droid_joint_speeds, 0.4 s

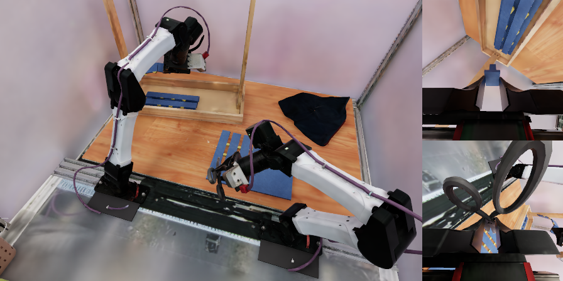R joints 53 52 39 -37 -49 -92, 65 -44 164, -36 79 -50, 44 61 66, 25. L joints -19 118 130 -83 -29 57, 435 274 252, 42 37 -83, -82 -23 -52, 36. Camera -325 -133 810, 61 18 -77, 28 -96 0

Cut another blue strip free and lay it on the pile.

[0.18, -0.15, -0.08, 0.08, 0.14, 0.23, 1.00, 0.03, 0.13, -0.50, 0.42, 0.26, 0.05, 0.78]
